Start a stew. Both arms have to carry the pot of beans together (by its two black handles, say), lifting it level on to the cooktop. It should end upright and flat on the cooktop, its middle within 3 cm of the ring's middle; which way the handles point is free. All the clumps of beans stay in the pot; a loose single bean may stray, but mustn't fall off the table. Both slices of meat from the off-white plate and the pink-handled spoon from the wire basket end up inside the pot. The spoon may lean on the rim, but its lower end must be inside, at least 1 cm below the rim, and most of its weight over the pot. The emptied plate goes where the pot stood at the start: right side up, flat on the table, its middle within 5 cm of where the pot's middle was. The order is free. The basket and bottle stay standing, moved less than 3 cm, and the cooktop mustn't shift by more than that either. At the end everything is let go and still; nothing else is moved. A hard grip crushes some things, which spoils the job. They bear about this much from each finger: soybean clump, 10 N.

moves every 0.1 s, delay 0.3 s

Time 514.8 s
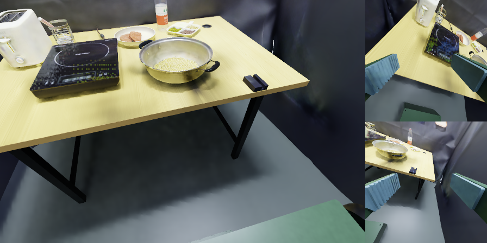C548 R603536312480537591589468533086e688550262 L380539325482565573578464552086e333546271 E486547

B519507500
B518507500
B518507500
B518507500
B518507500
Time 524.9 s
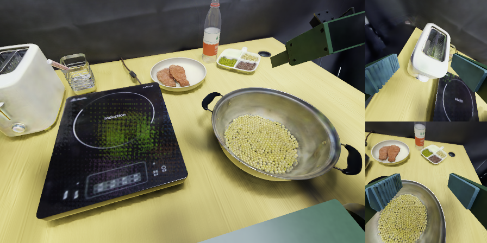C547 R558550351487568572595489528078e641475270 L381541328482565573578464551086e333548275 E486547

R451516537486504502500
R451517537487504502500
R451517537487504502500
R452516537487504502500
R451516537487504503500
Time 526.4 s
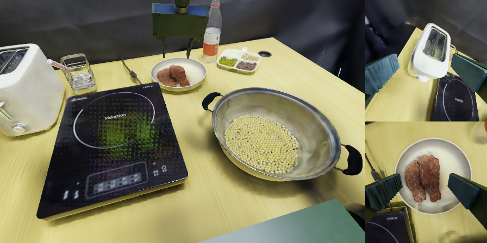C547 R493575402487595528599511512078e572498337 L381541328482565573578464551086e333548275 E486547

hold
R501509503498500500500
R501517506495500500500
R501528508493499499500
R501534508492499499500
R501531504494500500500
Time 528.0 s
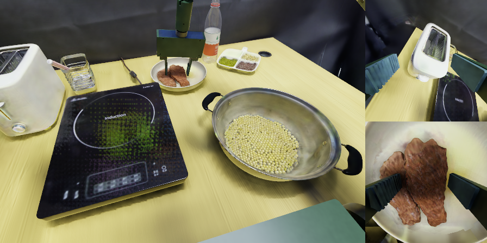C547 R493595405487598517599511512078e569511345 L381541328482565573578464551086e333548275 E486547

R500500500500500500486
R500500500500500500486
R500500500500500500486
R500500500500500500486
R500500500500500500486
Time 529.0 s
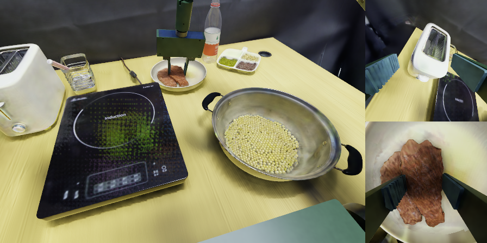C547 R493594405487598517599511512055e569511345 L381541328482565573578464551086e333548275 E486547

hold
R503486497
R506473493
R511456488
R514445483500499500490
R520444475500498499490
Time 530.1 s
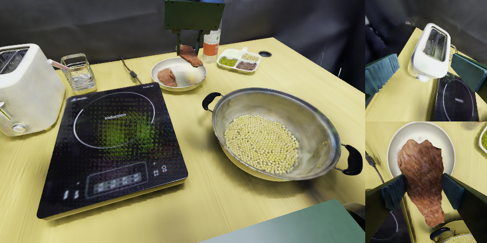C547 R505567391489598516599509514055e582493334 L381541328482565573578464551086e333548275 E486547

R541498450501494498490
R541497451502495498490
R541498451501495498490
R541498450501494499490
R541499450501494499490
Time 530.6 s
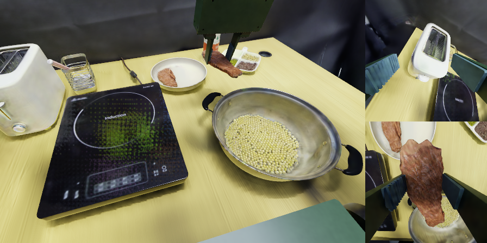C547 R526561365491598516597505524055e607481320 L381541328482565573578464551086e333548275 E486547

R540500451501495498490
R535515458501496498490
R529529464501496499490
R521540475
R513545484
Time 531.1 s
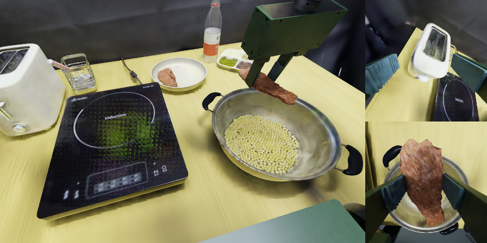C547 R547562339492598517594501534055e630479304 L381541328482565573578464551086e333548275 E486547

R507545491
R505544494
R503534498
R501525499
R500513499
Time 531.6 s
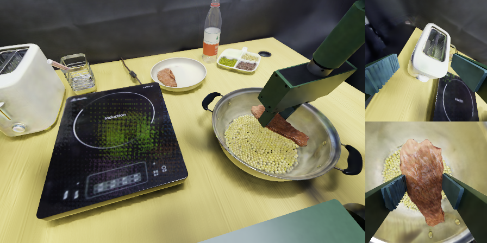C547 R555584329492598518593501536055e637482302 L381541328482565573578464551086e333548275 E486547

R500503499
hold
hold
hold
R500500500501499500521
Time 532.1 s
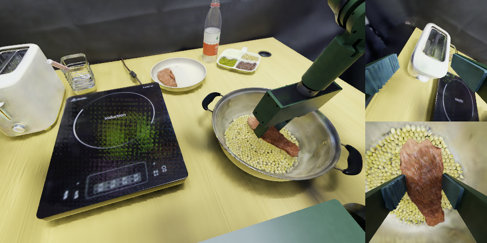C547 R555592329492598518593501536055e634482306 L381541328482565573578464551086e333548275 E486547

R500500500501499500521
R500500500500500500511
hold
hold
hold
R500486500
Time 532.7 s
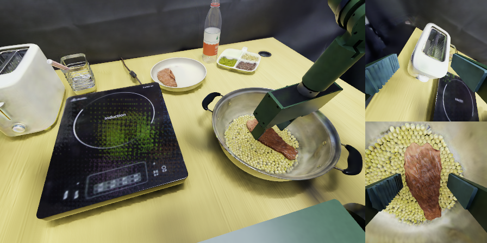C547 R556592329492598518593501537075e634482306 L381541328482565573578464551086e333548275 E486547

R500472500
R497455503
R494443506
R478457522501502501500
R463476536502503501500
R456491542502503500500
R454498544
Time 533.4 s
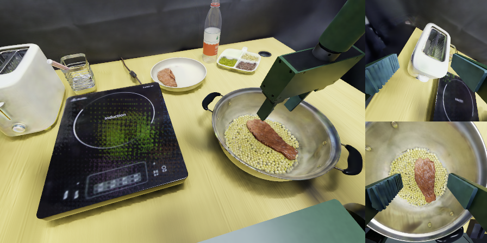C547 R553573331492598518593501536075e635480301 L381541328482565573578464551086e333548275 E486547

R454502544501502500500
R454502544502503500500
R454502543502503500500
R454502543501503500500
R453502544501503500500
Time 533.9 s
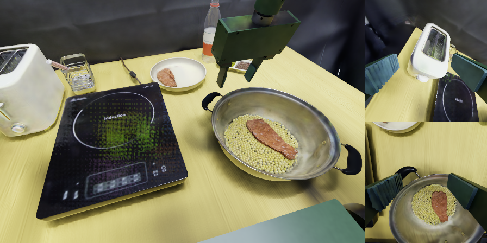C547 R530568354492597522595501531075e612478313 L381541328482565573578464551086e333548275 E486547

R453502544501503500500
R454502543502502500500
R454503543502502500500
R455506543501503500500
R456509541501503500500
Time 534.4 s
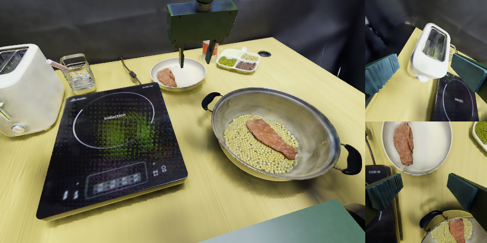C547 R506568378493596526597501525075e585484326 L381541328482565573578464551086e333548275 E486547

R466517532
R476523524
R488521512
R496516503
R500508500
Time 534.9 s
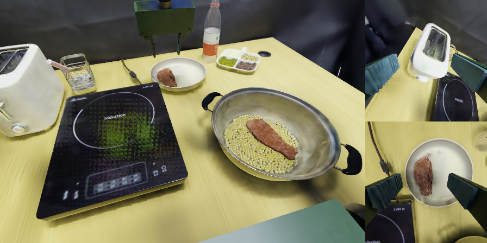C547 R484572398493596528598501522075e561498334 L381541328482565573578464551086e333548275 E486547

R500502500
hold
hold
R500510502497500500500
R501520505494499499500
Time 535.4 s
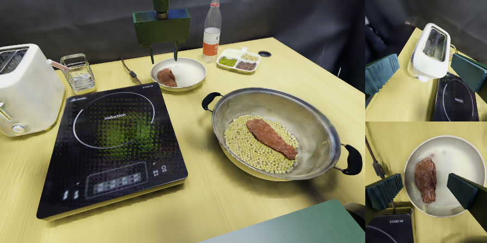C547 R483577400493596528597500522075e557503336 L381541328482565573578464551086e333548275 E486547

R501530505492499498500
R501536504492499498500
R500530501495499499500
R500522500
R502513501
R504508501
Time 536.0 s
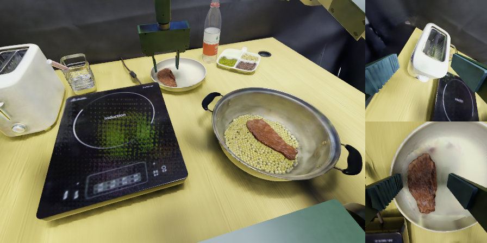C547 R484590403496598518597500523075e554512341 L381541328482565573578464551086e333548275 E486547

R506505501
R508504502
R505502502
R502501501
hold
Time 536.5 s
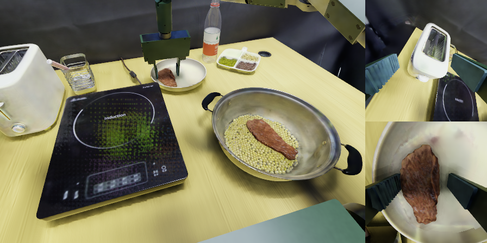C547 R484595402495598517597501524075e555515343 L381541328482565573578464551086e333548275 E486547

hold
R500500500500500500493
R500500500500500500493
R500500500500500500486
R500500500500500500486
R500500500500500500486
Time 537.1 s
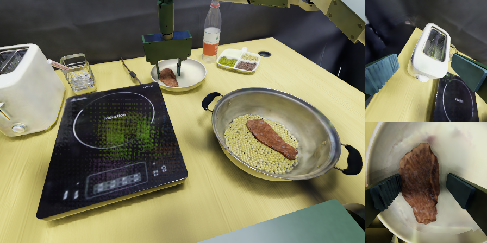C547 R485595403495598517597501524071e556515343 L381541328482565573578464551086e333548275 E486547

R500500500500500500486
R500500500500500500486
R500500500500500500486
R500500500500500500493
R500500500500500500493
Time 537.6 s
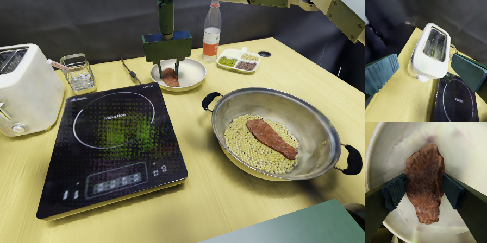C547 R485595403495598517597501524055e556515343 L381541328482565573578464551086e333548275 E486547

R500500500500500500493
hold
hold
hold
R502487496
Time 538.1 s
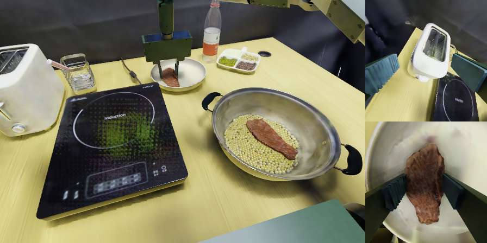C547 R485595403495598517597501524054e556514343 L381541328482565573578464551086e333548275 E486547

R505473493
R510456488
R513445482
R517443475501499500490
R521447469
R528459462501497501490
R532469455501495501490
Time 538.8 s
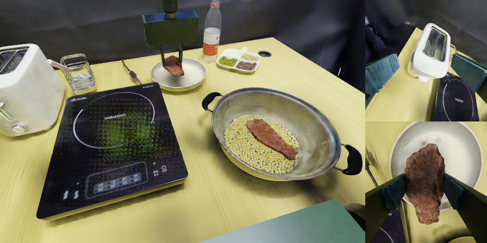C547 R490577396496598517597500525054e563503338 L381541328482565573578464551086e333548275 E486547

R536482451500495500490
R537492449500495500490
R537497448501495501490
R537497448501495501490
R537498448501494500490
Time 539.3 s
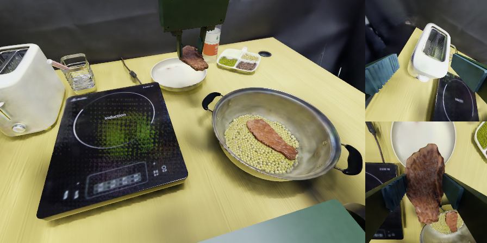C547 R506562373495598517595500532054e585484326 L381541328482565573578464551086e333548275 E486547

R537498448501494500490
R537498448500494501490
R536499448500494501490
R532512454501496500490
R528525460501496500490
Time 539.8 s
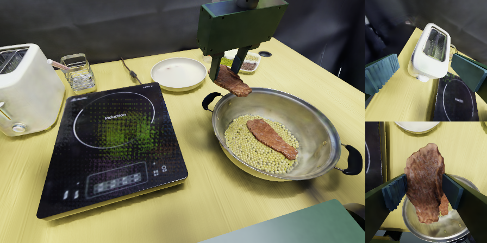C547 R526561345493598517591499541054e609476312 L381541328482565573578464551086e333548275 E486547

R520537471500497501490
R514544481
R508544489
R505543494
R502534497
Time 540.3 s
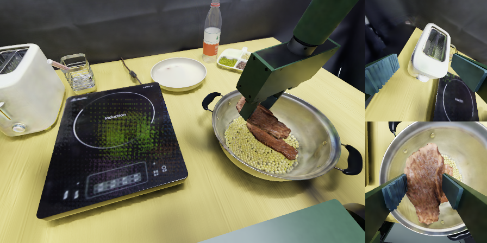C547 R540573325490598517588501547054e625476304 L381541328482565573578464551086e333548275 E486547

R502525498
R501513500
R500504500
hold
hold
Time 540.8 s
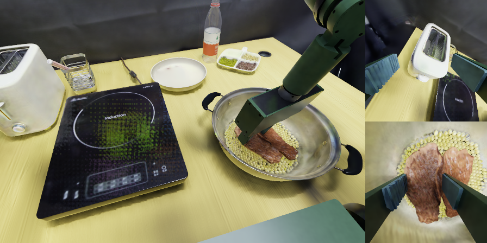C547 R542590323490598517588501547054e622477308 L381541328482565573578464551086e333548275 E486547

hold
R500500500500499500519 L500500500500500500460
R500500500500499500519 L500500500500500500460
R500500500500500500509 L500500500500500500466
L500500500500500500484
L500500500500500500492
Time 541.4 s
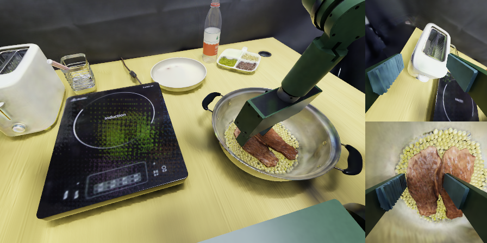C547 R542591323490598517588501547067e621477308 L381541328482565573578464551062e333548275 E486547

hold
hold
hold
hold
R500485500 L503501505498502501500
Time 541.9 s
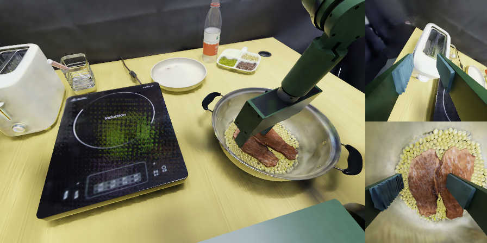C547 R542591323490598517588501547072e622477307 L381541328482565573578464551038e333548275 E486547

R500470500 L507502510495505501500
R503452498500503500500 L513504518491508502500e500485497
R507441496499505500500 L517506524489510503500e503480499
R519459489497515501500 L520506529486513503500
R532481482495524501500 L524507534483515504500
R538492480493527500500 L526508536482516504500
R537495480493527501500 L526508536482516504500e529477522
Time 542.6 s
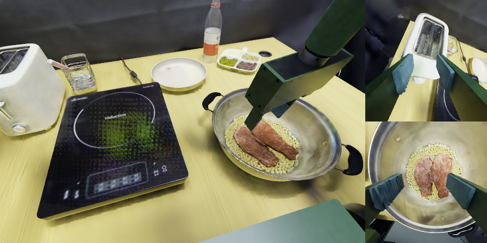C547 R545571321492598516591501541072e630476299 L386544337488575565586474545037e335543276 E486547

R537497479494528501500 L526508536482516504500e534474522
R538497479494528501500 L526506535483516504500
R538496479493528501500 L524506531485514503500
R537496479493528501500 L521506527487511503500
R534497481494525501500e532525478 L515504519491508502500
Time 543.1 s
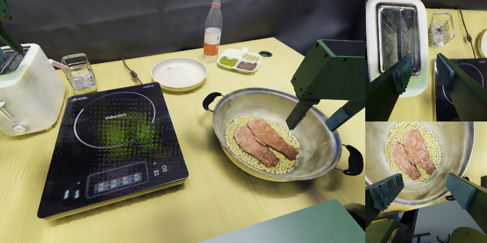C547 R565567310497600506600504491072e645479283 L399548356498592538597493522037e351534289 E486547

R532497482495523501500e532528482 L511502513493506502500
R524498487496517501500 L505501507496503501500e512489502
R516499491497511501500 L503500502e501491497
R507499495499505500500
R502499499
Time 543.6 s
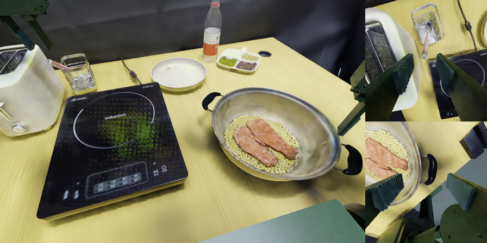C547 R583565301496600496584501446072e660489270 L407550368499598521600500506037e368527298 E486547

R500500500
hold
hold
R500500500500500500493 L498511503500503500500
R500500500500500500493 L497522506500505500500
R500500500500500500486 L497530507500504500500
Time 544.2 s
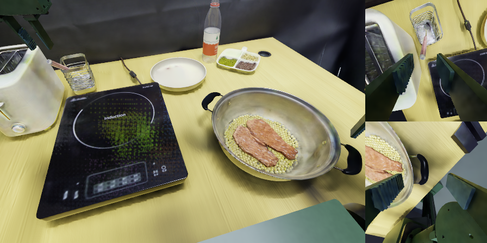C547 R586565299496600495580500441072e664493268 L407550368499598520600500505037e368526297 E486547

R500500500500500500486e504505507 L498532507500504500500
R500500500500500500486e504506509 L499529506
R500500500499500501486 L499525505
R500500500500500500486 L499514503
R500500500500500500489 L500504501
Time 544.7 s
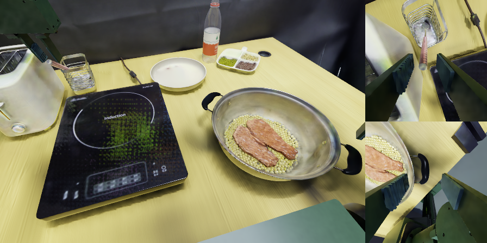C547 R586564299496600495581501441052e664493268 L407562371501598521600500498037e365532298 E486547

R500500500500500500494
hold
hold
hold
hold
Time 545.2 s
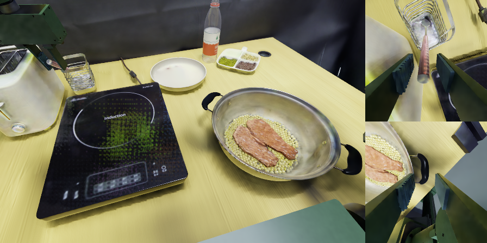C547 R586565299496600495581501441034e665494269 L406567371501598520600500498037e364536298 E486547

L500501500500500500463
L500500500500500500463
L500500500500500500479
L500501500500500500487
L500500500500500500487
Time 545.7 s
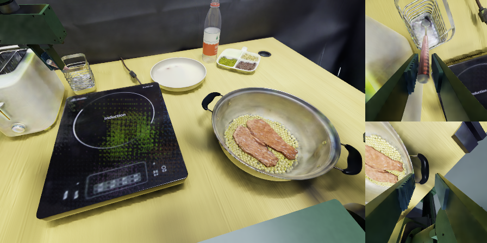C547 R586565299496600495581501441033e665494269 L406567372501598520600500498018e364536298 E486547

L499500500500500500487
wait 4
L500488494
L500475489
L500465485
L499460482502500500490
L499453476505503500490
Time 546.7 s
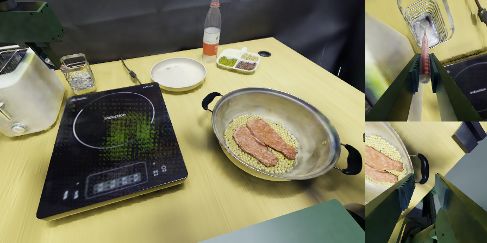C547 R586565299496600495581501441033e665494269 L406566371500598520600500498014e364535298 E486547

L498448470508505499490
L518462466508509498490
L538478465507514498490
L551493468505516498490e501493497
L556503470503516498490e507495502
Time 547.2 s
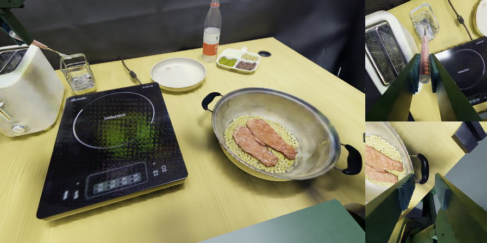C547 R586565299496600495581501441033e665494269 L407541358503596528600500492014e361524293 E486547

L557507471503517499490
L558507471503517499490
L559507471502517498490
L559507471502517498490
L559508471503517498490
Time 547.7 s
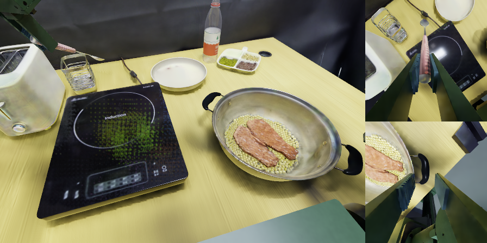C547 R586565299496600495581501441033e665494269 L434540341514593533593498464014e363521293 E486547

L559508471503518498490
L558507471502518499490
L559507471502517499490
L559507471503517498490
L559508470503517498490e541505513
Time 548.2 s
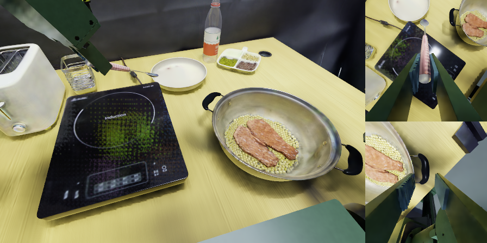C547 R586565299496600495581501441033e665494269 L465544327528591530577498437014e376522299 E486547

L559508470502517498490e544506511
L559508470502517498490
L554517477503514498490
L549526483503511498490
L538536493502507498490
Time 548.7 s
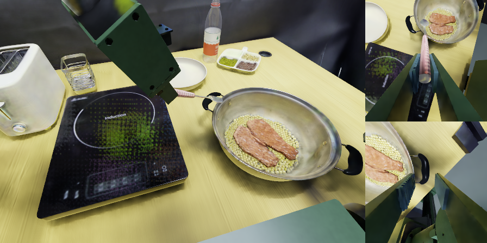C547 R586565299496600495581501441033e665494269 L497548311539589524554499416014e396523305 E486547

L528541501501503498490
L520540505501501498490
L517538505501501497490e501518504
L510529504e497510502
L502521502
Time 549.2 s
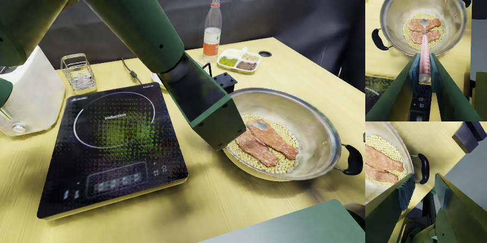C547 R586565299496600495581501441033e665494269 L517563307546586521541500409014e409532309 E486547

L500510500
L500503500
hold
hold
L500500500500500500520
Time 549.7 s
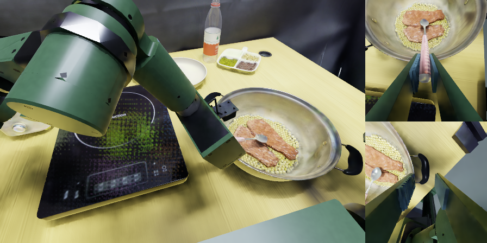C547 R586565299496600495581501441033e665494269 L521575308548585521541500409014e409537310 E486547

L500500500500500500520
L500500500500500500512
hold
hold
hold
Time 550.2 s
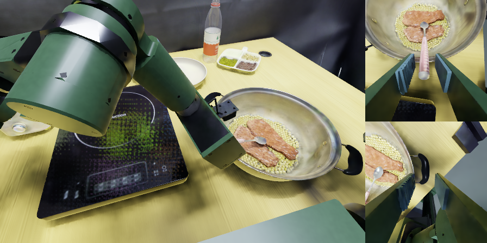C547 R586565299496600495581501441033e665494269 L521575308548585521541500409033e408537310 E486547

L494487497
L489474495
L486472507500495500500
L485475520500490501500
L489490541500482501500e496481494
L494504557499476501500e502488496
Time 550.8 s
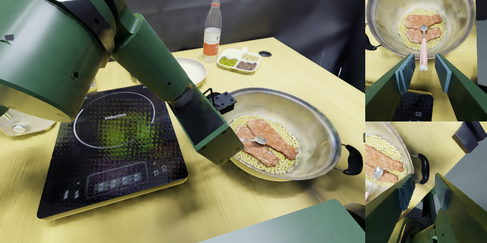C547 R586565299496600495581501441033e665494269 L518568307548585522542500409033e407534310 E486547

L495509558500476501500
L496508552500479501500
L497506538500485500500
L498504526500489500500
L499503512500495500500
